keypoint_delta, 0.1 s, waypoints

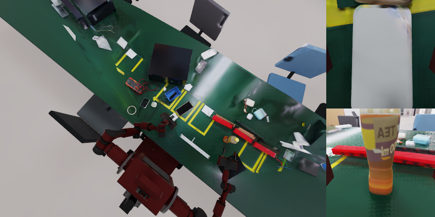R 585 1339 -120, 31 13 94, 95 1 -31, 92. L 88 1424 181, 35 89 30, 67 -1 -74, 92. Camera 1472, 0 98 19, 100 0 0

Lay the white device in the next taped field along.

R500499500503502499495501502 L499509500501500499502500500
